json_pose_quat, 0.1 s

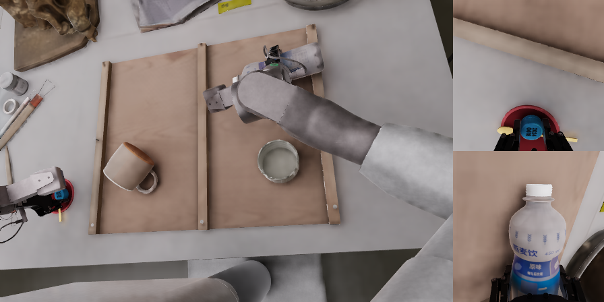R 486 -199 43, 57 -11 -82, 82 14 55, 60. L 264 376 23, 19 -7 -98, -95 -25 -17, 29. Camera 131 -218 706, 26 22 -94, -6 -97 -25
{"right": {"position": [0.486, -0.199, 0.043], "rotation": [0.259, 0.636, 0.710, 0.158], "gripper": 0.060}, "left": {"position": [0.264, 0.376, 0.023], "rotation": [0.033, -0.785, 0.611, -0.097], "gripper": 0.029}}

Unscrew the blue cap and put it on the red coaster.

{"right": {"position": [0.486, -0.199, 0.042], "gripper": 0.024}, "left": {"rotation": [0.033, -0.784, 0.612, -0.097], "gripper": 0.000}}
